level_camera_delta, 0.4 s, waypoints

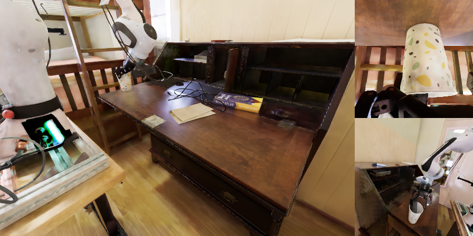R -309 191 893, -58 65 50, -65 1 -76, 83. Camera 276, -1 47 88, 100 2 0

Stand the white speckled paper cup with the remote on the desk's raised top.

R486521521500499500500
